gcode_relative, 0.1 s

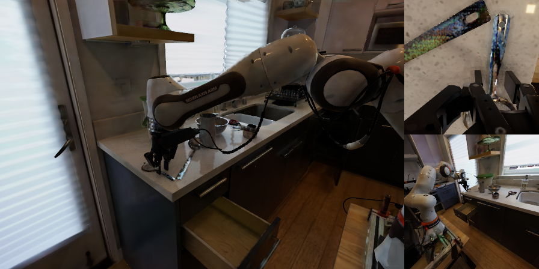R 718 279 19, 7 -1 -100, -2 100 -1, 33. Camera 173 661 417, 62 -69 -36, -74 -67 1

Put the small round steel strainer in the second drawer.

G91 G1 X0.0 Y0.0 Z0.0 A0.0 B0.0 C0.0 S30.3
